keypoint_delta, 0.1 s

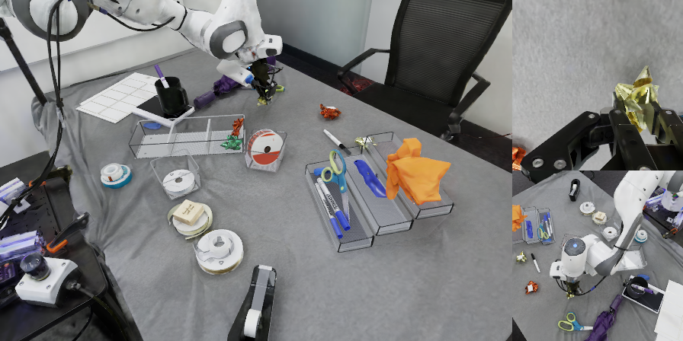R 0 549 960, 18 97 15, -61 0 79, 23. Camera 602, -4 67 74, 100 6 0

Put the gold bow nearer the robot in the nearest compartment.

R491436493481502514509502478
